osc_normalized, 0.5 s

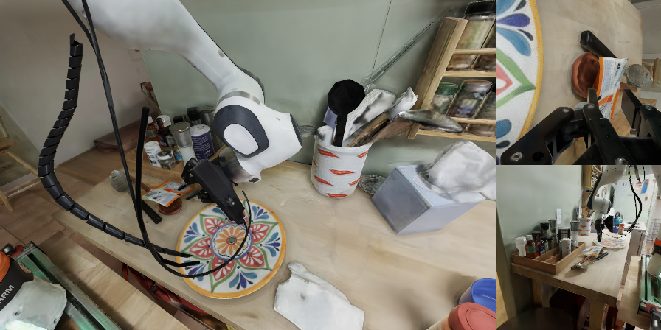R 365 -119 77, -29 78 -55, -2 57 82, 30. Camera 110 -494 448, 68 44 -59, 49 -87 -8

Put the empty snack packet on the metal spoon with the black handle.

[-0.055, 0.188, -0.138, 0.000, 0.000, 0.000, 0.31]
